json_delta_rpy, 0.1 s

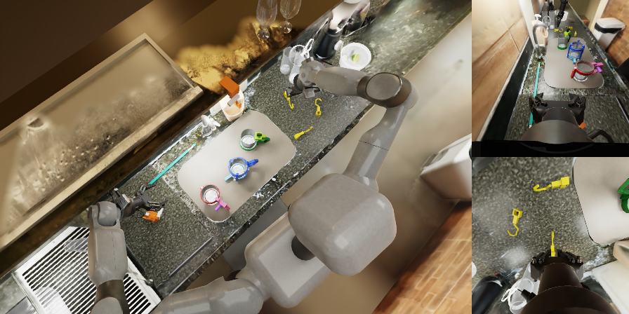R 509 -510 55, 23 -7 -97, 33 94 1, 20. L 482 273 104, 5 -64 -77, -100 -8 0, 89. Camera 132 133 1272, 23 -18 -96, -62 -79 0

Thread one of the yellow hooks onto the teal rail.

{"right": {"grip": 0.23}, "left": {"position": {"x": 4.7, "y": 1.8, "z": -2.3}, "grip": 1.00}}
